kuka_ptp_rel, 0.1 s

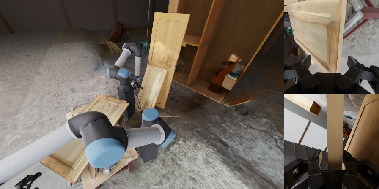R joints -252 -22 123 -102 -169 -31, -277 -411 -147, -50 87 -1, -76 -44 -49, 43. L joints -170 -38 49 -63 -128 -117, 674 404 147, -38 -69 -62, 46 44 -77, 76. Camera 256 740 842, -31 -69 -66, -91 41 0

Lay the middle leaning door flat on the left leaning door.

R: PTP_REL {A1 -0.24, A2 0.03, A3 0.04, A4 0.16, A5 -0.24, A6 0.22}
R: GRIP(41.9)
L: GRIP(76.8)
